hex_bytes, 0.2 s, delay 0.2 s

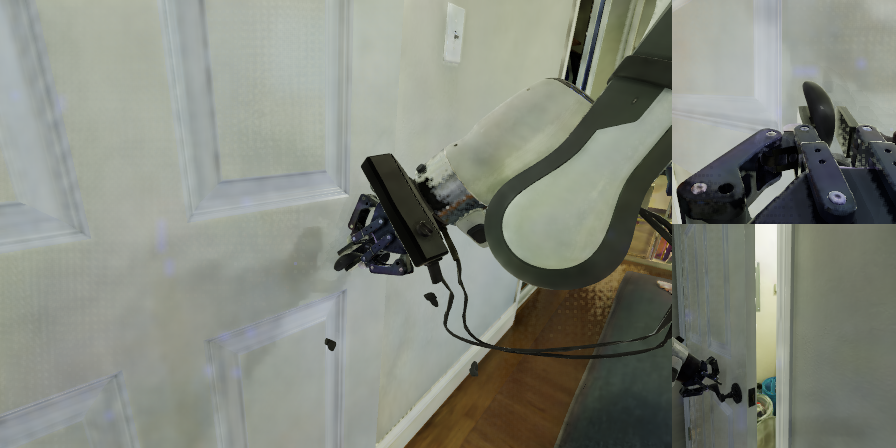R 24 214 482, -63 68 39, -41 -71 57, 22. Camera 358, 0 31 95, 100 -1 0

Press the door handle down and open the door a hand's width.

8008027F67F17FF802B7B
